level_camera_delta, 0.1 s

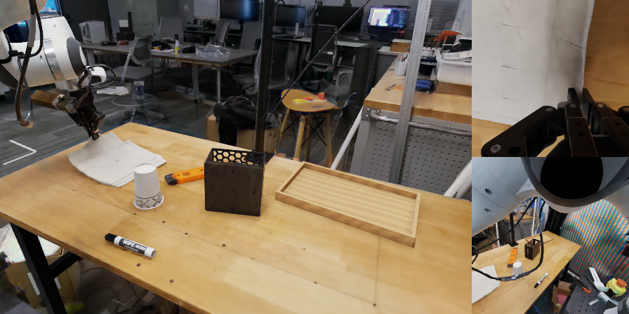R -430 390 887, 6 98 20, -92 -2 40, 9. Camera 466, 1 46 89, 100 -2 0

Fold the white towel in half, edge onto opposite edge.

R533430461496502502492
